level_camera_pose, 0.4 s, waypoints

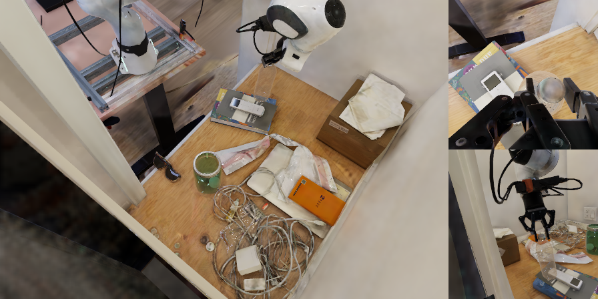R 170 751 735, -27 87 41, 87 4 50, 37. Camera 997, 2 88 47, 100 -2 0
R542688434473587541587504550037

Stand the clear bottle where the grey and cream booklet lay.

R574694446484585550595500531000
